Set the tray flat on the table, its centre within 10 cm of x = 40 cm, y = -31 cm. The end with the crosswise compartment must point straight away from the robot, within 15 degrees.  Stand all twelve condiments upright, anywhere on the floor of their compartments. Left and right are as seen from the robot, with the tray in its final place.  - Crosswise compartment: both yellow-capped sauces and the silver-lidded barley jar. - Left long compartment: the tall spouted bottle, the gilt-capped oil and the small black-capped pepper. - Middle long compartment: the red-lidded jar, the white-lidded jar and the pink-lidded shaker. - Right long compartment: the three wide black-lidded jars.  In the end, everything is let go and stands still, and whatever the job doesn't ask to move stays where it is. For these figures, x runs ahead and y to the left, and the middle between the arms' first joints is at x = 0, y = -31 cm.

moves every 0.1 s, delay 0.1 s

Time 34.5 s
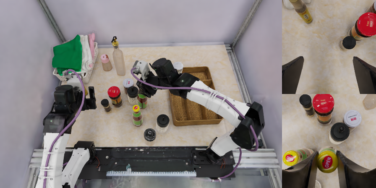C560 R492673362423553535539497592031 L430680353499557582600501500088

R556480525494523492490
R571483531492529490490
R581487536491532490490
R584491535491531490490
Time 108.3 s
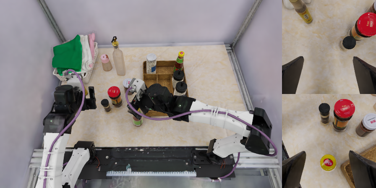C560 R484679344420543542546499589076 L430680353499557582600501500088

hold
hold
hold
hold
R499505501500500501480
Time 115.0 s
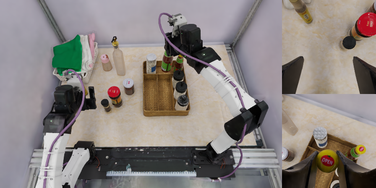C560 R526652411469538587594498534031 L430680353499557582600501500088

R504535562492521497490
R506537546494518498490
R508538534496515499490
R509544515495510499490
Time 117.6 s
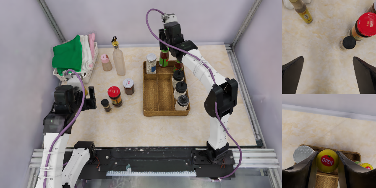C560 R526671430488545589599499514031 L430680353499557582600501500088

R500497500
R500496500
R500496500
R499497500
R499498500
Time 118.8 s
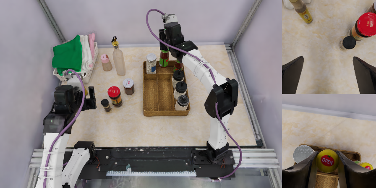C560 R526672430488545589599499514031 L430680353499557582600501500088

R497529504503500501490
R497527505504500502490
R497523506505500502490
R496519507506500503490
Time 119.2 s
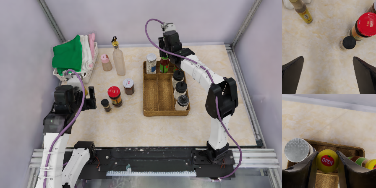C560 R527685429489548587599497514031 L430680353499557582600501500088

R495511507507500503490
R495507507506500503490
R496505505505500502490
R497506504503500501490
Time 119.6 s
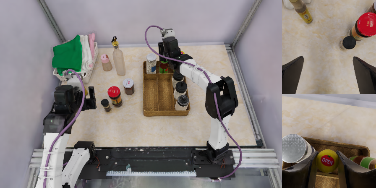C560 R526691429488546588599498514031 L430680353499557582600501500088

R498506503
R498504502
R498503502
R498503502
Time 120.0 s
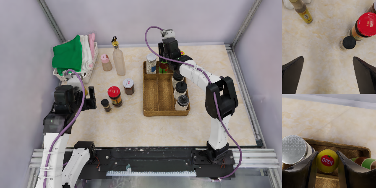C560 R526691429488545588599498514031 L430680353499557582600501500088

R498503502
R498503502
R498503502
R499503502
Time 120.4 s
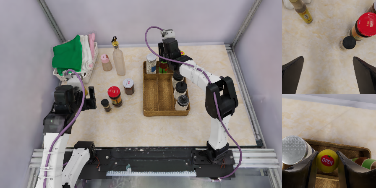C560 R526691430488544589599499514031 L430680353499557582600501500088

R500503502
R500503501
R500504501
R500504500
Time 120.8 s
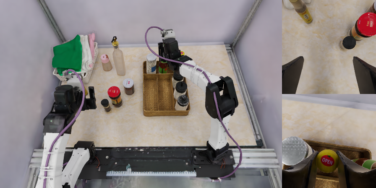C560 R526691430488544589599499514031 L430680353499557582600501500088

R500504500
R500504500
R500503501
R500503501
R500503501500500500540
R500503500500500500540
R500503500500500500540
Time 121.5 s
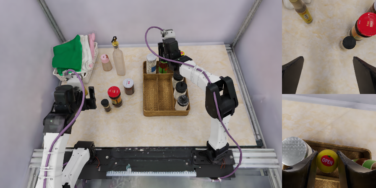C560 R526688431487540591599500514067 L430680353499557582600501500088

R502513495495500498521
R503518492493499496517
R503519492492499496511
R503518492492499496500
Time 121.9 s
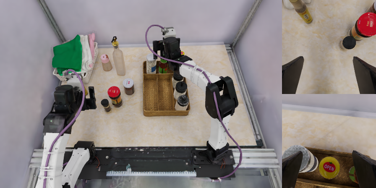C560 R525687432487538592599501513087 L430680353499557582600501500088

R502517492493499497500
R501513494495499498500
R501502495496499498500 L503495500499502499500
R501492496496500498500 L506490500498504499500
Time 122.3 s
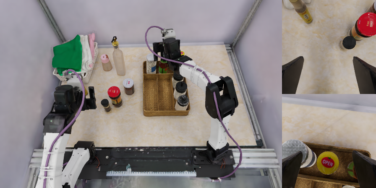C560 R526690430488543590599499513087 L430680353499557582600501500088

R507477493497501498500 L514482511498511499500
R512461493499503499500 L522477522499517499500
R530456483499508500500 L533487538498519501500
R545453472499512500500 L543498548498519502500
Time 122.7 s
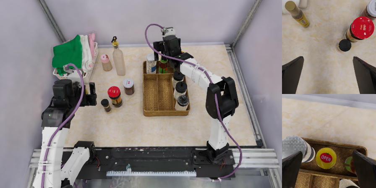C560 R528686428490547588599497513087 L433675358507559580600500492088

R563456462499515501500 L554509556500517502500
R573464456498517501500 L557513561502514501500
R576483451495515501500 L556514563505509500500
R572498450493512501500 L556513566506506499500
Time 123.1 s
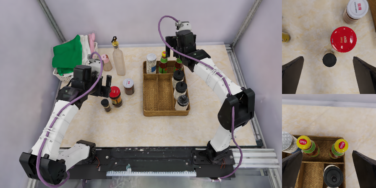C560 R548669416501546589600498500087 L451686373520568570596501471088

R571509449492510501500 L558511566506506498500
R569513449492508502500 L560513566505506497500
R567513450493506502500 L556516557503507497500
R565513450493505502500 L551519547501508497500
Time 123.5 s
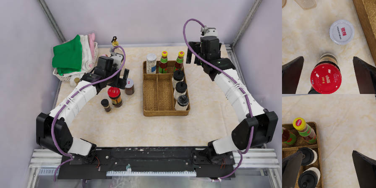C560 R573670399513551585599499486087 L469697391525571566593501463088

R561517451492503502500 L535516531501505498500
R557521452491501502500 L522513520501503499500
R544525461491499503500 L513504510502502499500
R532527468492497503500 L510496507503502498500
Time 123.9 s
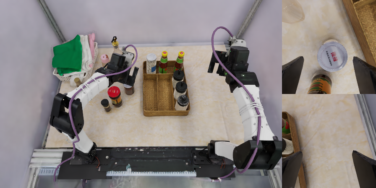C560 R596671383522555581597499475087 L475705397526573563592501460088

R514530484494495502500 L508492506503501498500
R504531495497495501500 L508492505503501498500
R498523503499495500500 L508492504503501498500
R498511507501496500500 L507493504503501498500
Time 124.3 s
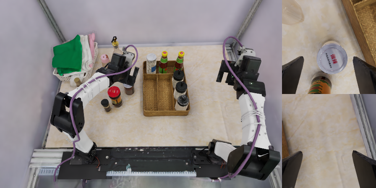C560 R600681377519561577597499476087 L476705398527573563592501460088

R499499510504497500500 L507493504502501498500
R500496510504498500500 L504494503
R500498509504498500500 L502496502
R500498508503499500500
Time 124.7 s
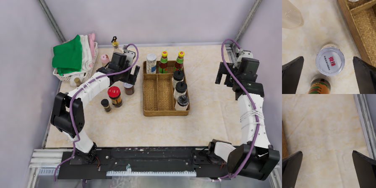C560 R600681377518560578598499478087 L477703399528570565591501459088

R500499507 L501502498
R500501505 L500502498
R500503503 L500502498
R500505501 L500502498
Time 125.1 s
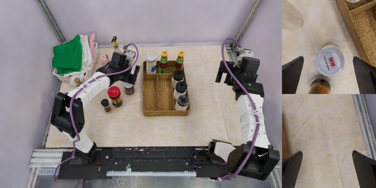C560 R600679379518557580598499479087 L477703399529570565591501459088

R500505500 L500502499
R500504499 L500502499
L499502499
L499502499
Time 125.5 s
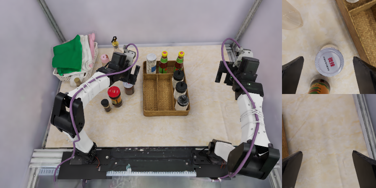C560 R600680379518558580598499479087 L477703399529571565591501459088

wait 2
L501506502501500500500
L502510504
L503521505
L503532503
L500536499
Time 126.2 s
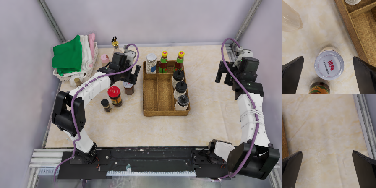C560 R600680379518558580598499479087 L478706400529570565591501459088

L499534496499500501500
L499519498
L500508500
L500504500
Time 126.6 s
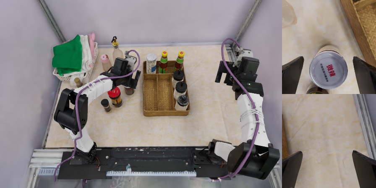C560 R600680379518558580598499479087 L478714399529571564591501459088

L500504499
L499505498
L499506497
L499505497
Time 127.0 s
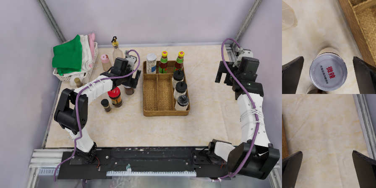C560 R600681379518558579598499479087 L478714400529571565591501459088

L499503498
hold
hold
hold
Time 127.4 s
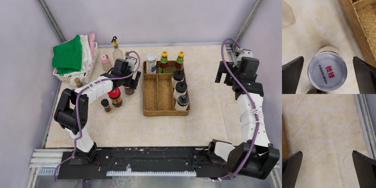C560 R600681379518558579598499479087 L478715399529571564591501458088

hold
hold
L499500500500500500460
L499500500500500500460
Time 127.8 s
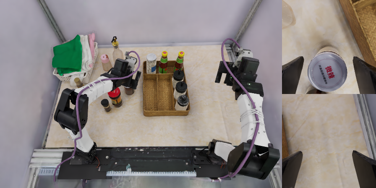C560 R600681379518558579598499479087 L478715399529571564591501458077

L499500500500500500460
L499499500500500500460
L499499500500500500460
L499500500500500500460
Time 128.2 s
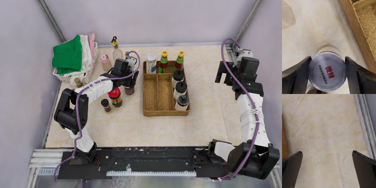C560 R600681379518558579598499479087 L478715399529571564591500458061

L499490499
L498481499
L500471502501500500490
L501461504503500499490
L502461506504500498490
L504462510507500497490
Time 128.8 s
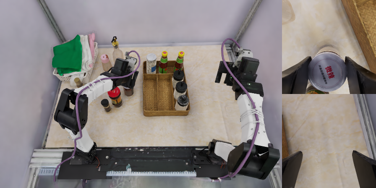C560 R600681379518558579598499479087 L477715397527575560591501458061

L505462512509500496490
L506462514510500496490
L506461514510500495490
L506461514510500495490
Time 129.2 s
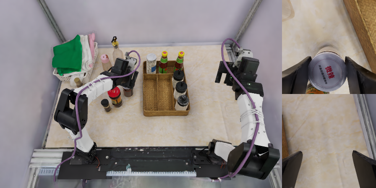C560 R600681379518558579598499479087 L477713397527575560591501458061

L506463514510500496490
L505472511508500497490
L503487506504500498490
L501501502
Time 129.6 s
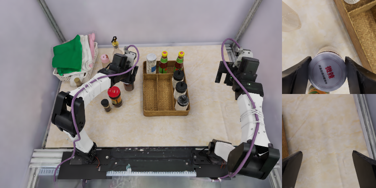C560 R600681379518558579598499479087 L479704400530568566591500458061

L499499499498500501490
L498491497497500502490
L506479495496504501490
L514469494496508501490
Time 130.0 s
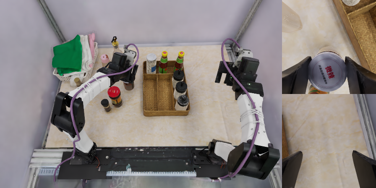C560 R600681379518558579598499479087 L479701400530569566591500458061

L529467490494516502490
L542471485492524504490
L557485478489529506490
L564501473487530508490
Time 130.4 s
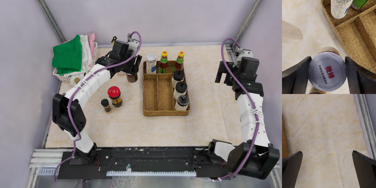C560 R600681379518558579598499479087 L492681401542566562582502443061

L569517468486528509490
L570523467487525509490
L571526468490523507490
L571527470492522505490
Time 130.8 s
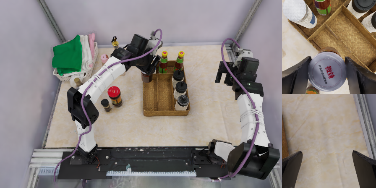C560 R600681379518558579598499479087 L513681394551571548568502426061

L563530475496522501490
L556532481500521498490
L536535486500516498490
L524536493500512499490
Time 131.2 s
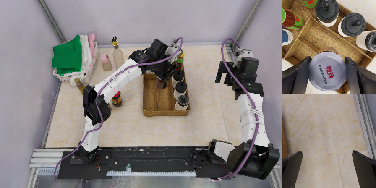C560 R600681379518558579598499479087 L530685387560571538553501415061

L514533497499508500490
L508526498499506501490
L508520498498505501490
L507519497498505501490
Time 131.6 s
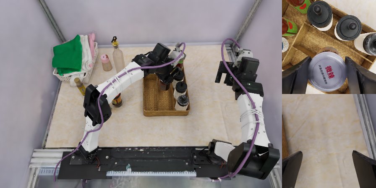C560 R600681379518558579598499479087 L532688387561570537550502414061

L506519496497505501490
L506519496497504501490
L505519496497504501490
L503518496497503502490
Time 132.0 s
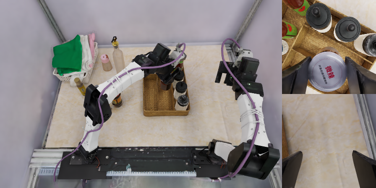C560 R600681379518558579598499479087 L533690387562570535548501412061

L501512497498502502490
L501503498
L500497499
L499496499
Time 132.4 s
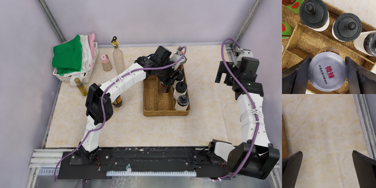C560 R600681379518558579598499479087 L533694386562572533546500411061

L499496499
L499496500
L499496499
L499496500
L499496500
L499496500
L499496500
L501501501501499499490
L502505501502499498490
L503518501
L502528500
L502530501502499497490
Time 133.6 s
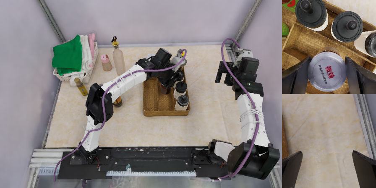C560 R600681379518558579598499479087 L533702385561573531546500411061

L503526504504499496490
L505514507505499495490
L506505508505499494490
L505500507504499495490
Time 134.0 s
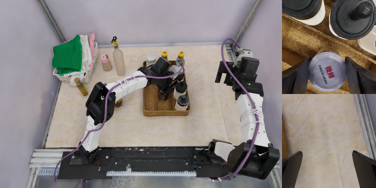C560 R600681379518558579598499479087 L533712384560574530546499411061

L502503504503499497490
L499503502
L499501501
L499498502
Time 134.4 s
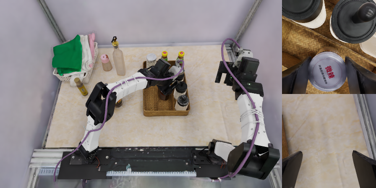C560 R600681379518558579598499479087 L533714385561573531546500411061

L500496503
L500497503
L499497502
L499497502
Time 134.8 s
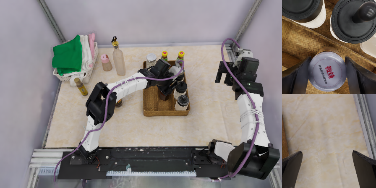C560 R600681379518558579598499479087 L534714385562572532546500411061

L499497501
L499496501
L499497501
L499497501
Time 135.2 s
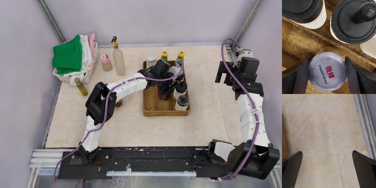C560 R600681379518558579598499479087 L534714385562571532546500411061

L499497501
L499497501
L499497501
L499498501
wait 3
